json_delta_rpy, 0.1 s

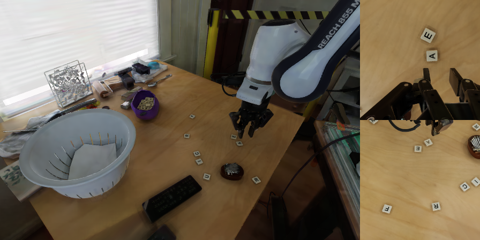R 383 -61 62, -1 1 -100, -91 -41 1, 33. Camera 478 464 516, 19 -75 -64, -97 -26 2

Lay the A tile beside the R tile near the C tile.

{"arm": {"position": {"x": -0.1, "y": 0.0, "z": -3.0}, "rotation": {"roll": -0.1, "pitch": 0.0, "yaw": 0.3}, "grip": 0.38}}
